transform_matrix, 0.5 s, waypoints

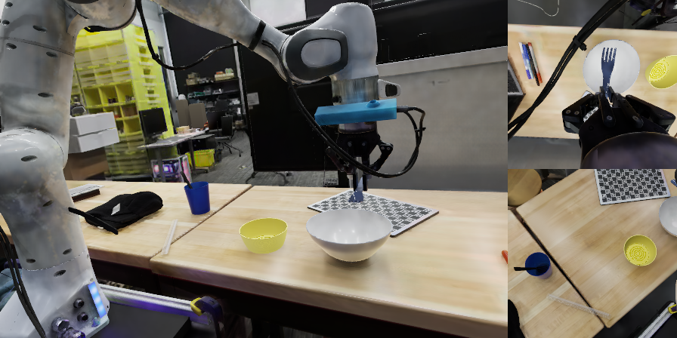R 303 -545 154, 2 -1 -100, 8 100 -1, 15. Camera -374 -594 371, 89 38 -23, 36 -92 -13
matrix: -0.997 0.080 0.016 0.303 0.080 0.997 -0.008 -0.545 -0.017 -0.006 -1.000 0.154; gripper: 0.015

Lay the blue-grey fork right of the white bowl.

matrix: -1.000 0.006 -0.004 0.285 0.006 1.000 0.003 -0.671 0.004 0.003 -1.000 0.076; gripper: 0.000
